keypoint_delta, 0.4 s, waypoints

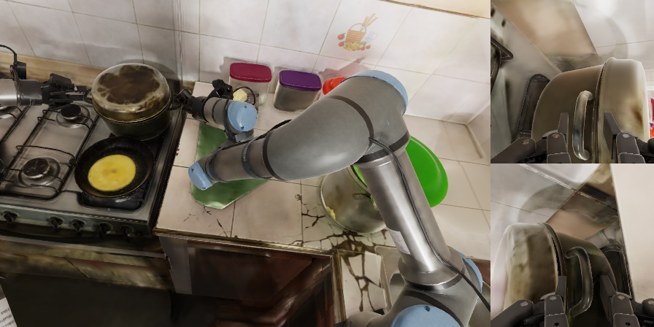R -122 701 714, -63 50 59, 57 82 -9, 34. L -446 710 726, 78 37 51, 37 -92 10, 34. Camera 751, 11 81 57, 99 -13 0

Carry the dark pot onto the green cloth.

R493508509497496500503503499 L510507504500496503497504502
